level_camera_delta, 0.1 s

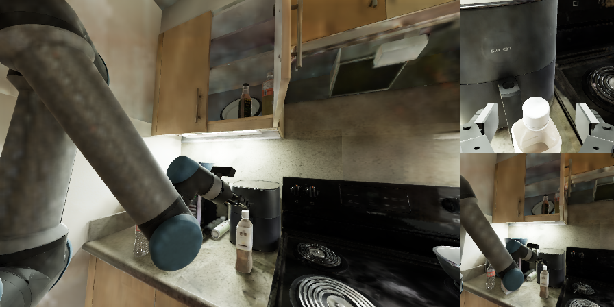R 40 147 565, 59 46 66, 75 0 -66, 65. Camera 400, 0 -8 100, 100 -4 0

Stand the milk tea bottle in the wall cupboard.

R505512507509500493501
